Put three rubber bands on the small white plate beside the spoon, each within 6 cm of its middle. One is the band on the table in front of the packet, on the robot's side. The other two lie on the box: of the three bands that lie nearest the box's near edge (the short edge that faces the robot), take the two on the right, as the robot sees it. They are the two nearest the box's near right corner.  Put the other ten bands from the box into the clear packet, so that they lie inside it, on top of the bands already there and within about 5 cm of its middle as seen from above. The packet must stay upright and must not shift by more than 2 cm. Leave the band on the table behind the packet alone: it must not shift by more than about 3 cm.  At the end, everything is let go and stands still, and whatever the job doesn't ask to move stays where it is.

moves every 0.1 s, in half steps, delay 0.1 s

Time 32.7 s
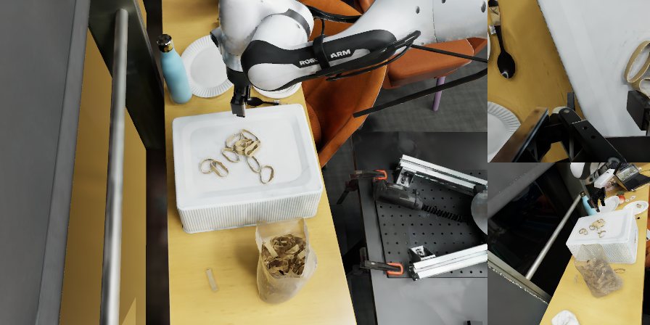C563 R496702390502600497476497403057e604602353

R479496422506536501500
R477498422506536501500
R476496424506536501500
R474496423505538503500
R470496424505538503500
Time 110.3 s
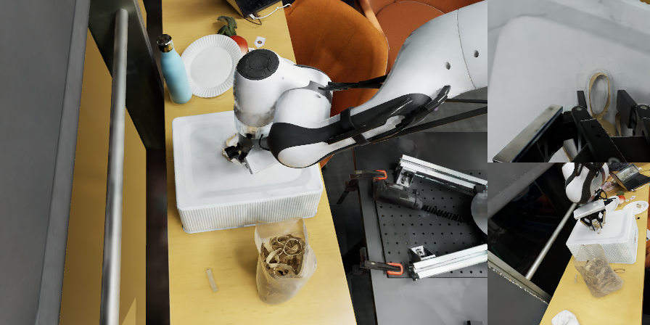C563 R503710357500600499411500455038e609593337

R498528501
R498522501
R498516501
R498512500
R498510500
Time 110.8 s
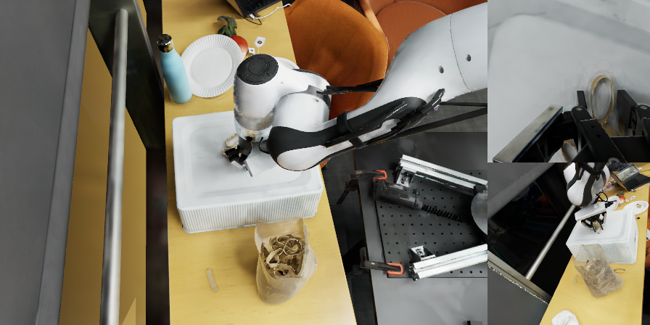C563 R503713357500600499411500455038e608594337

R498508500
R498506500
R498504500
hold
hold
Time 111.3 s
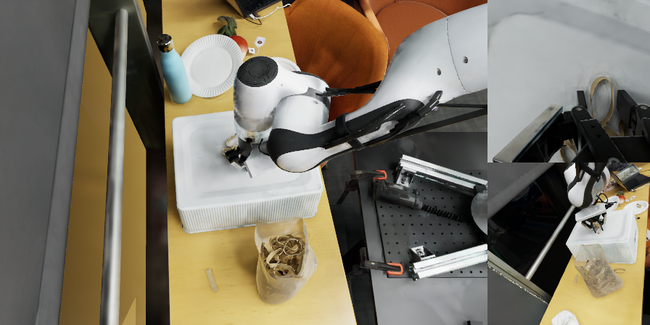C563 R503714357500600499411499455038e608594337

hold
hold
R500498500500500500462
R500498500500500500462
R500498500500500500465
R500498500500500500474
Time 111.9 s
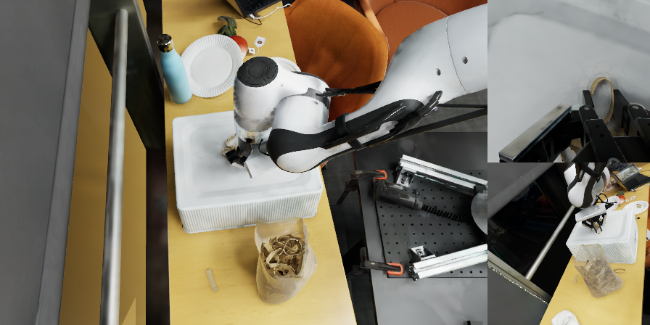C563 R503714357500600499411499455025e608594337

R500476500500500500476
R500454498500500500477
R504430484499496498477
R512412470495492497490
R525410444489484493490
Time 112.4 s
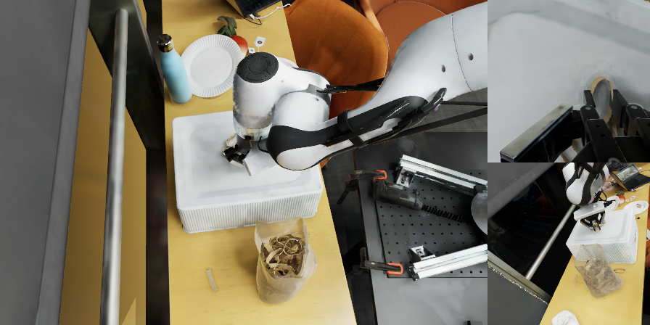C563 R501710356499600498411498454024e609593337

R533416426484476492490
R538428415480472489490
R541438413480472489490
R534456439484478492490
R534458440485478492490
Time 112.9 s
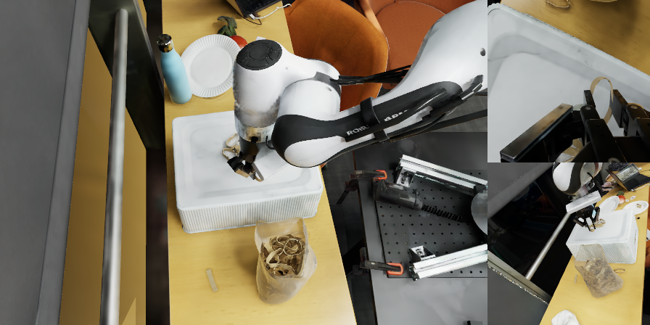C563 R505697341502599488419495442024e615588336

R534456439484478490490
R532460448486482490490
R532458440485480492490
R533456434484476492490
R530462446485480492490
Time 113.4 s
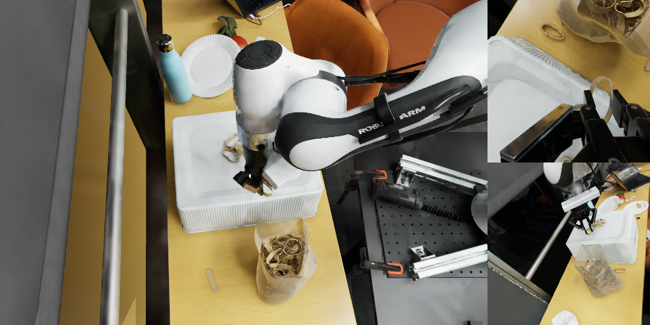C563 R508691329507598480427491432024e617586335

R532464438485478492490
R534468432484476492490
R531474444488480491490
R530480438486480490490
R532486430484478490490
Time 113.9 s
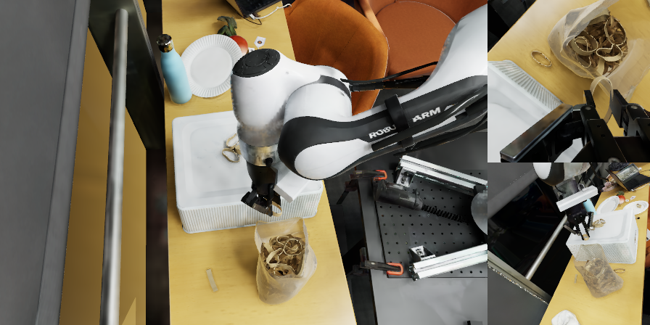C563 R512687316513595472437486424024e618586334

R529490441485480492490
R528506439487482493490
R528522437489484493490
R527524449492488492490
R528544454496492493490
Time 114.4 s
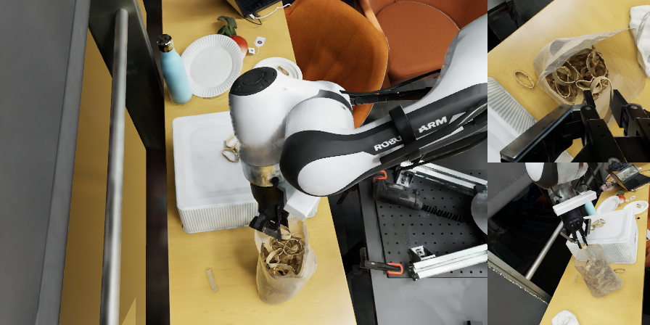C563 R516687304518592465445480419024e617586332

R527556457500496494490
R521554466
R518556470
R515550473
R514544479
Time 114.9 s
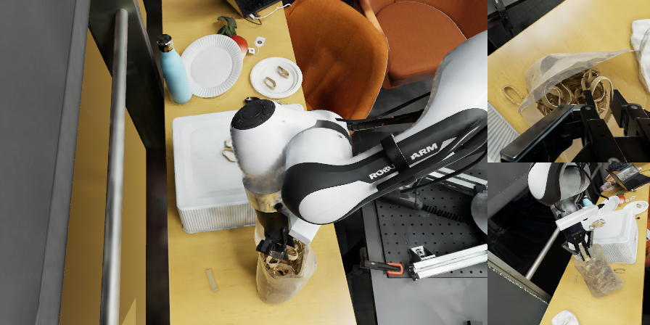C563 R519696296522591464447480417024e615588331

R513538481
R509528488
R509522490
R506520491
R507520489
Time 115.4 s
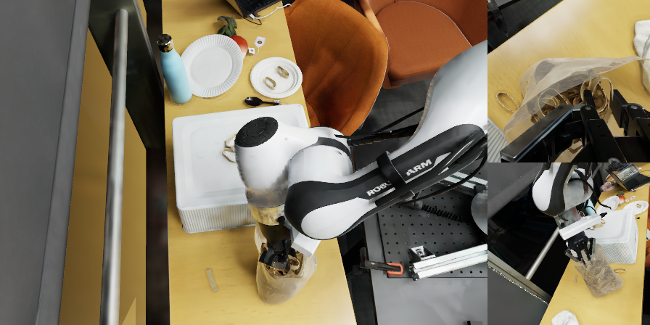C563 R521702293522591464447480417024e614589330

R509522490
R509522488
R509522490
R506516491
R505512495
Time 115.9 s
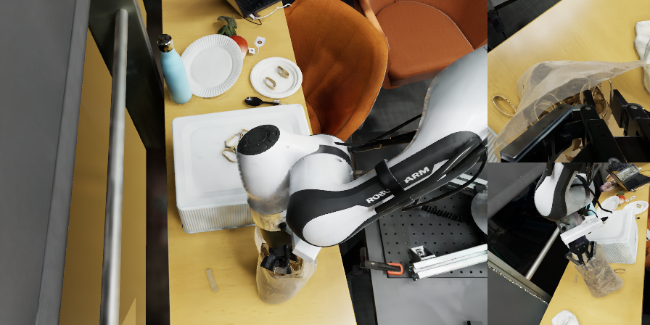C563 R522705291522591464447480417024e613589329

R505508497
R504506499
R504506499
R504506499
R504504499
hold
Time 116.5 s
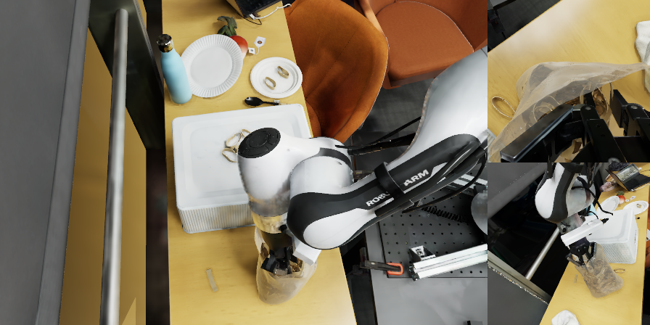C563 R522706291522591464448480417024e613589329

hold
hold
hold
hold
hold
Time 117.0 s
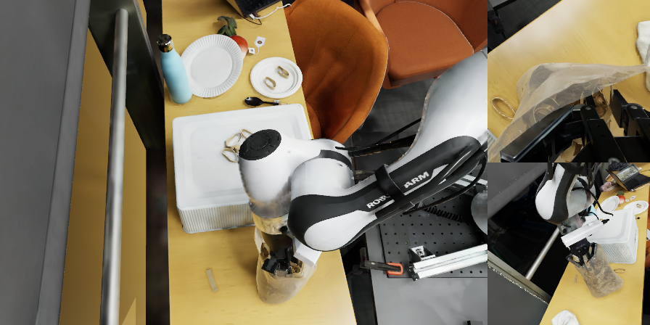C563 R522706291522591464447481417024e613589329

hold
hold
R500498500500500500514
R500496500500500500508
R495476513500500500508
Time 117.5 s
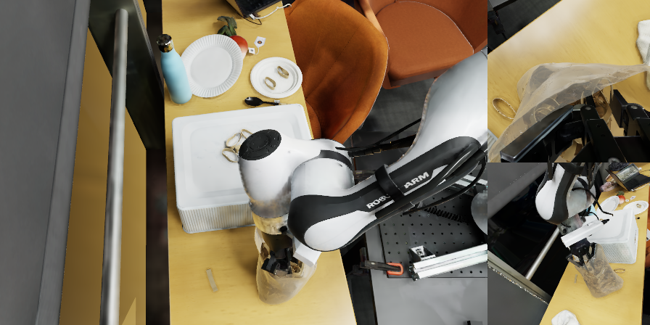C563 R522706291522591465447481418027e613589329

R490456524
R483424543
R481398557
R481396567
R479406573
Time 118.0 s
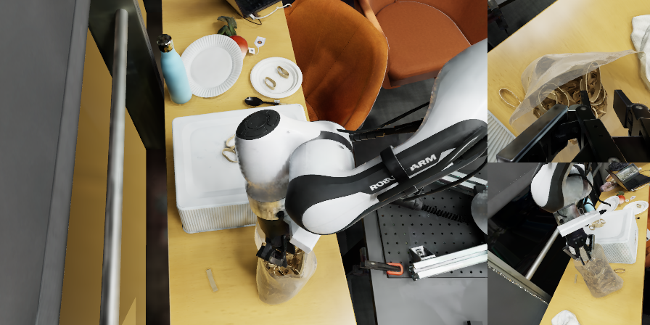C563 R519697296520591464445480419031e615588330

R478434577502478500500
R476458578505460505500
R471482581506448510500
R466496584508442510500
R461510589506440510500
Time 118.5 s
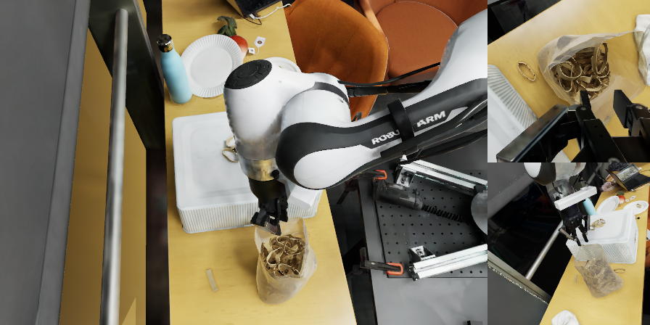C563 R515684308520593468458478412031e617587333

R456518592506438510500
R455524594506438510500
R455528594505438512500
R456530592505438512500
R456532592507438512500
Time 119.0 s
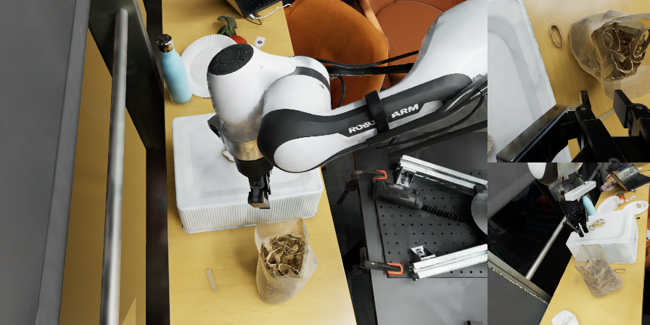C563 R508687323519595478492479403031e612591336

R454536591507438512500
R450538590507438512500
R448540590507438514500
R446542589506438516500
R446542589506438516500
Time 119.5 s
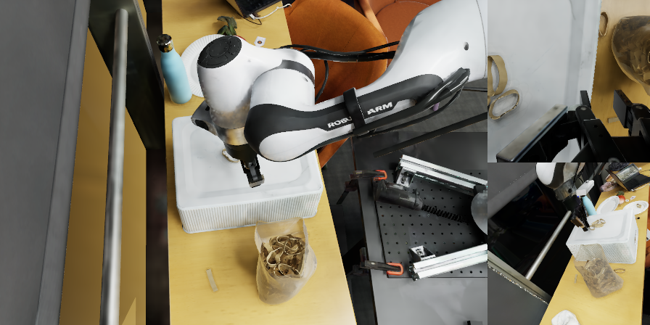C563 R502692338517598487528483405031e607595339

R448540590506438516500
R448540590506440516500
R450538584505442514500
R459530564504454509500
R463530555504458509500
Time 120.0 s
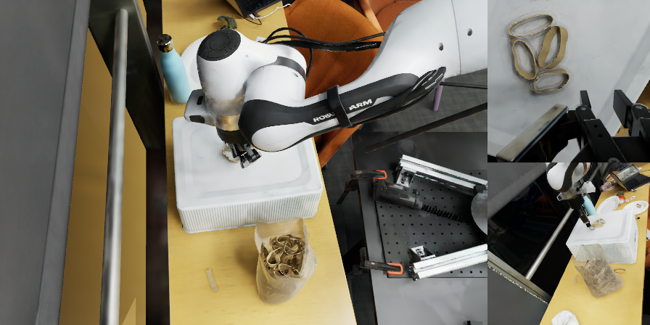C563 R495698352510599495559490420031e604598342

R465528549504460509500
R468528545504462509500
R471526542504468507500
R477528533502472507500
R481528526503474505500
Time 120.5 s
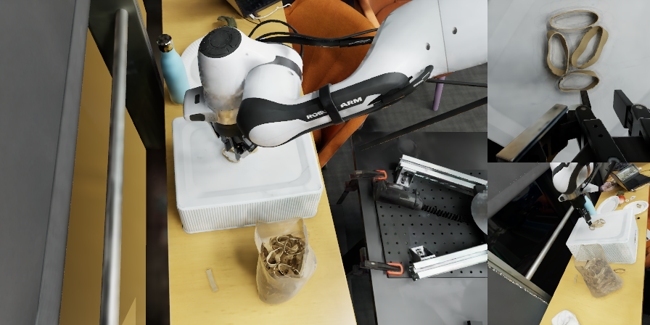C563 R491701359505600498573495432031e603601345

R484530523503476505500
R487530519503476505500
R489530518503478505500
R493530519503478505500
R496526517503482503500
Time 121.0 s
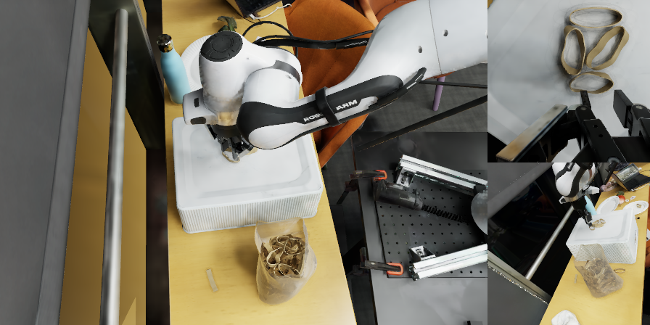C563 R489705361502600499579498439031e602602346

R498520516501484502500
R498514514502488500500
R498512514502490500500
R498512514502490500500
R497512512502490500500
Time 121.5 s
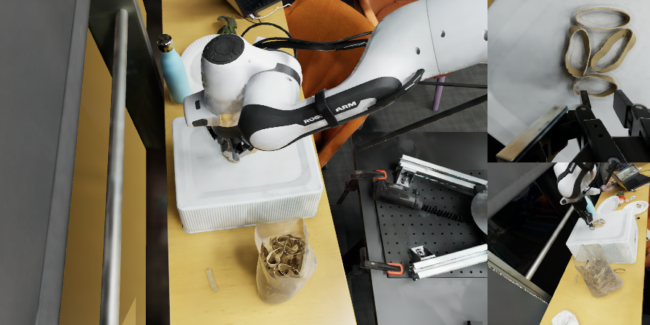C563 R489706361501600500582499442031e602602346

R498510510502492500500
R498508508
R499504504
hold
hold
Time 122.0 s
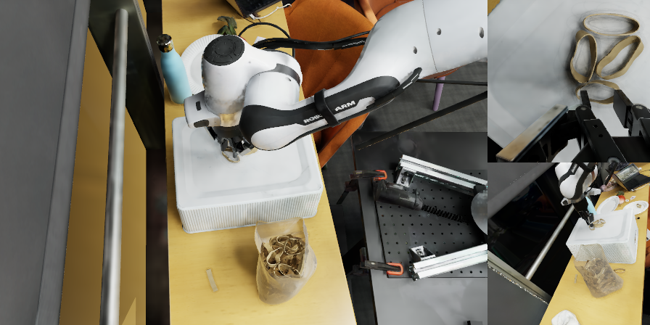C563 R489708363501600501584499446031e601603348

hold
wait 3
R500500500500502500535
R502502499500502500535
R502504499500502500533
R502506499500502500524
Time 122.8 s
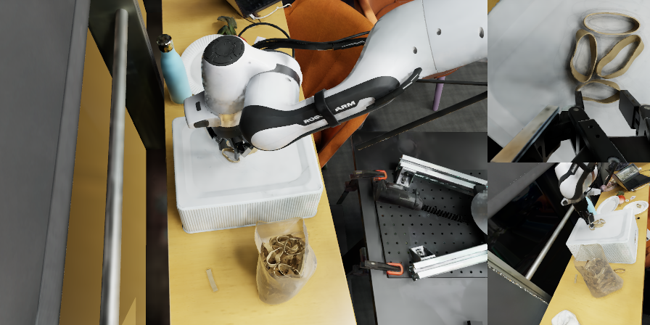C563 R488708363501600501584499446047e601603348

R502516499500502500515
R502524499500502500506
R502528499
R502530500
R502528500
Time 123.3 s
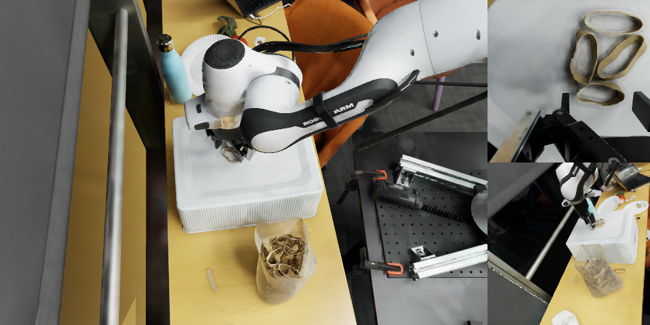C563 R488710362501600500584499446067e601603348

R502524500
R504524501
R504518501
R503512503
R503508503
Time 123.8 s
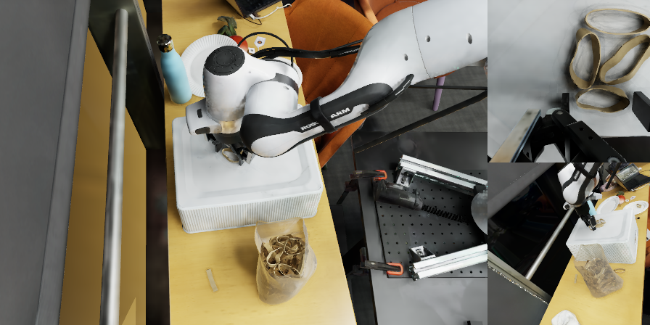C563 R489714362501600500584499446067e600605348

R503504503
R503504503
R503504503
R503504503
R501502502
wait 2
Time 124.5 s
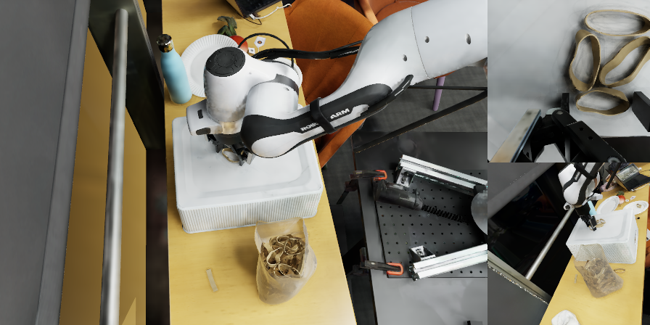C563 R489715362501600500584499446067e600605348

hold
hold
hold
hold
R500500498500500500460
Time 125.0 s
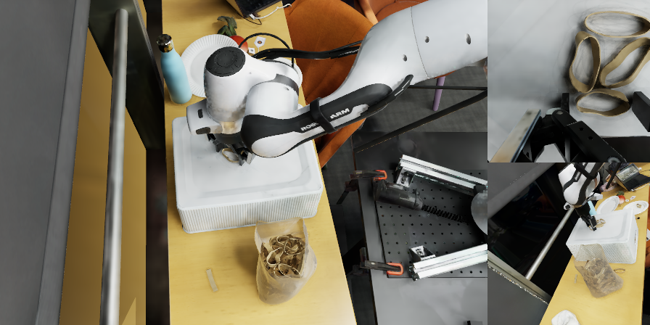C563 R489715363501600500584499445067e600605348

R500500498500500500460
R500500498500500500460
R500498500500500500460
R500476498500500500460
R500452498500500500460
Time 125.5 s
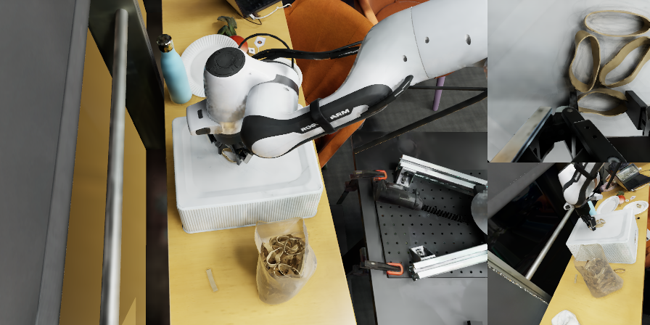C563 R489715362501600500584499445052e600605348

R507430487500506500460
R517412475498512500490
R534418449498526500490
R549430430496538499490
R549454438495532497490
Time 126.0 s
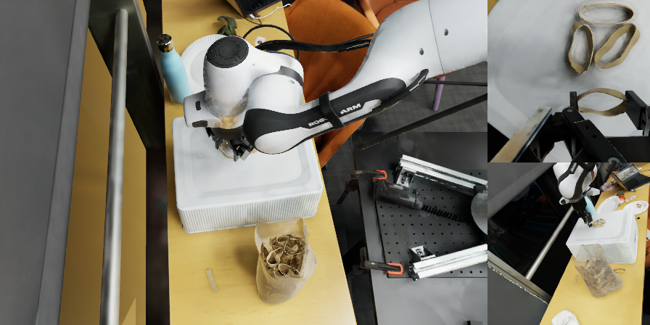C563 R488704360498600502579503439052e603600346

R555464431494536499490
R557466430492540500490
R550472443494534500490
R551468437493536502490
R551466428493542504490
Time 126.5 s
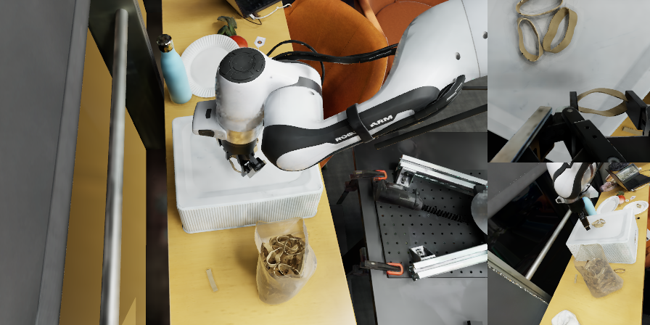C563 R494699348498600502563503423052e610593341

R544470441493534502490
R548468434493536502490
R549464428493542504490
R543470443495534505490
R547468436495536505490
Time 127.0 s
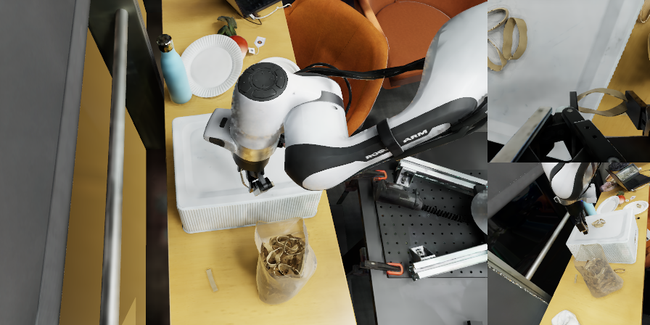C563 R500694336496600502543503410052e616587336

R551466430495542505490
R543472443493534502490
R545470437493536502490
R548468432495540505490
R541474444495534503490
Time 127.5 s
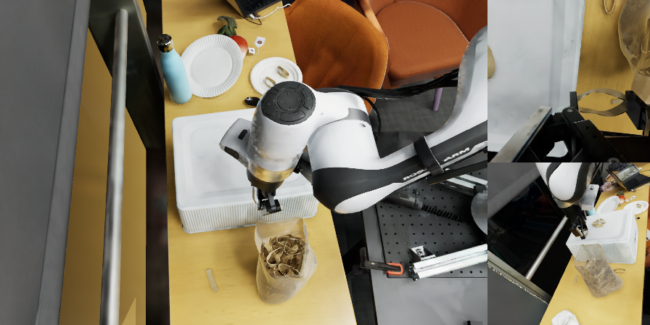C563 R506690325493600502521503402052e623583332

R545476435495536503490
R548476432495540503490
R541482446497532503490
R542486441497536503490
R545488435497540503490
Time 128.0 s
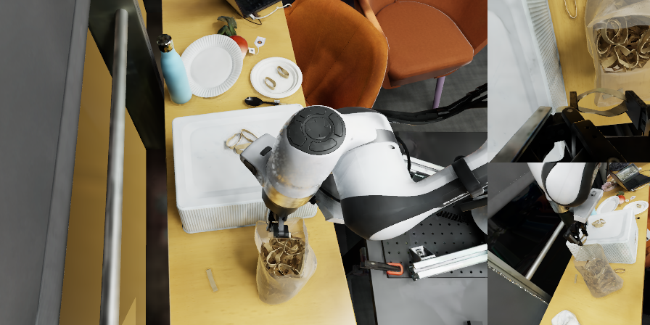C563 R512687312492600501497501400052e629580329

R538490450499532504490
R537500452499534504490
R535510451499538504490
R528534464499530504490
R520554472501518502490
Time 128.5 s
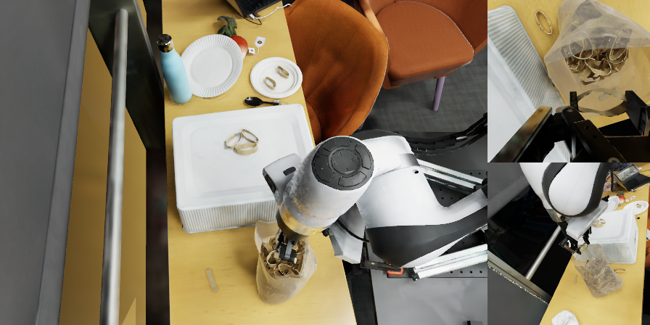C563 R517688302490599502473499404052e632578327

R509564490502508500490
R500564500
R493558504
R490548506
R490532506
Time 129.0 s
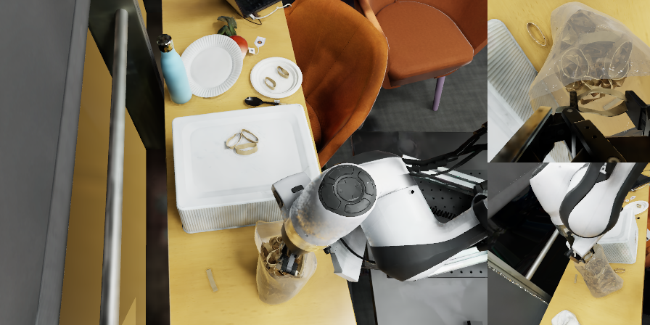C563 R519698300489599503468499405052e629580326

R490524508
R490520506
R490520506
R492522506
R492522506
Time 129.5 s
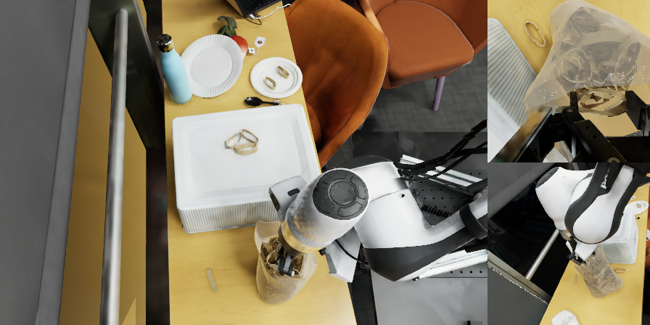C563 R518703300489599503468499405052e626581325

R492522506
R492518506
R495512505
R495508505
R495504503
